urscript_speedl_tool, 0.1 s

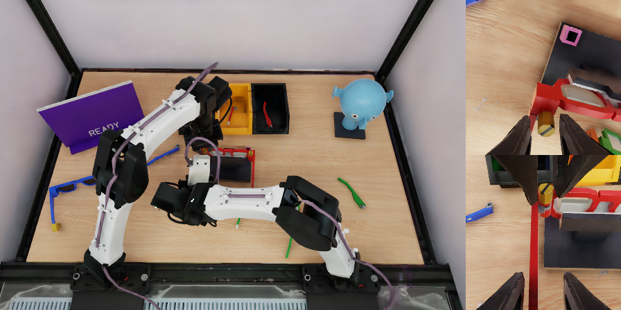R -76 859 423, 4 59 81, 100 -3 -3, 30. L -71 840 502, 1 100 -1, 97 0 24, 22. Camera 964, 1 87 50, 100 -1 0

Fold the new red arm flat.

speedl(in_tool([-0.025, 0.078, -0.108, -0.05, -0.09, 0.09]), a=5) # right
rq_move(174) # right
speedl(in_tool([-0.004, -0.002, -0.111, 0.02, -0.02, -0.02]), a=5) # left
rq_move(195) # left
